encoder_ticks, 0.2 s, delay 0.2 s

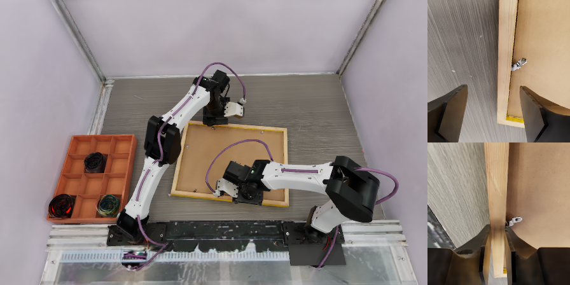R joints 62 88 47 -44 0 -21, 115 -110 24, 4 9 -100, 99 -12 2, 15. L joints -32 145 137 -68 5 65, 461 42 56, 16 -20 -97, -98 10 -18, 60. Camera -172 15 954, 50 2 -87, -1 -100 -2
2750,3049,2585,1548,2048,1807,15,1682,3695,3602,1275,2100,2786,60

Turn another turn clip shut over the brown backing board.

2762,3054,2595,1558,2022,1799,0,1675,3727,3585,1292,2104,2784,60
